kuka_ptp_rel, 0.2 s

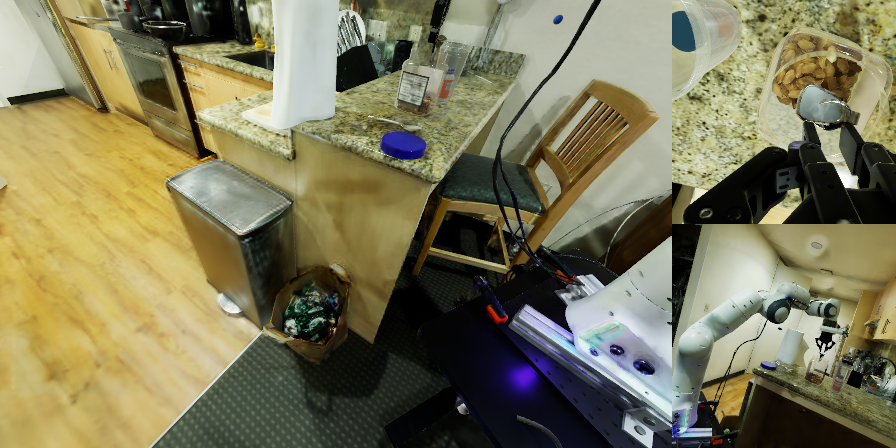R joints -18 36 24 -55 -15 95 -39, 742 -53 206, 11 -2 -99, -65 76 -9, 23. Camera 22 617 310, 65 -36 -67, -43 -90 7

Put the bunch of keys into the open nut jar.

PTP_REL {A1 0.28, A2 1.07, A3 -0.28, A4 0.31, A5 -0.03, A6 -0.33, A7 0.00}
GRIP(0.0)
